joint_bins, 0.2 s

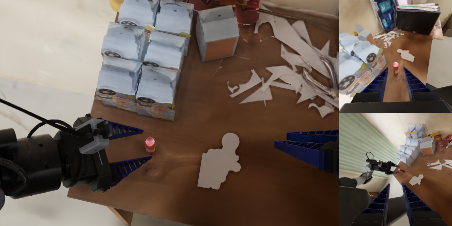R joints -42 -84 12 -113 -135 66 -86, 338 -114 273, 13 85 -51, 56 -49 -67, 36. L joints 5 45 -2 -132 80 50 129, 333 91 79, 45 -80 -41, -87 -49 0, 46. Camera 147 5 949, 28 6 -96, 20 -98 0

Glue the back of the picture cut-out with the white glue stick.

128 128 128 128 128 128 128 90 142 137 148 119 147 131 133 119
